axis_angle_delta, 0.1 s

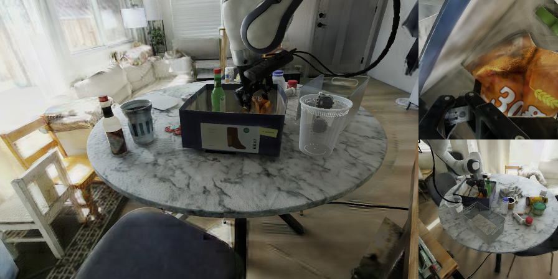R 598 -77 56, -10 -27 -96, 35 89 -29, 70. Camera 245 569 339, 59 -64 -49, -76 -65 -6

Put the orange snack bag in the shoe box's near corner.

position: 0.0 0.0 0.0; rotation: 0.18 0.98 0.02 0.1; gripper: 7.1
